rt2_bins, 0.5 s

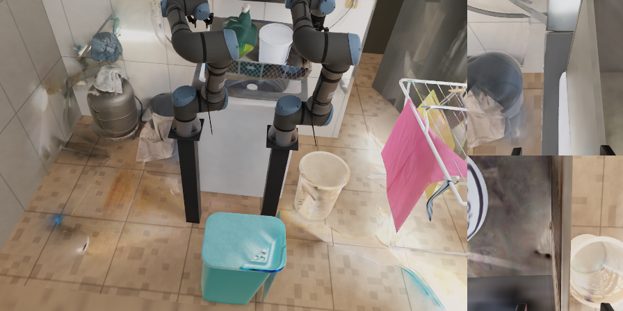R 392 -356 1155, 1 1 -100, 4 -100 -1, 55. L 453 237 1176, 43 3 -90, 3 -100 -2, 59. Camera -1357 -90 2103, 69 4 -73, 10 -99 4

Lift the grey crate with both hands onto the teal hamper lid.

0 130 125 122 127 135 128 107 133 123 123 129 128 128 108
